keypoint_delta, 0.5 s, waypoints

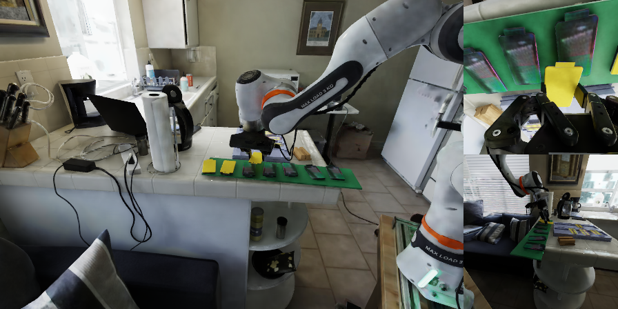R 102 409 788, 15 92 36, -95 3 32, 48. Camera 460, 0 45 89, 100 -1 0

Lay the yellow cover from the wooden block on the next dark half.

R512492482439499534512495497
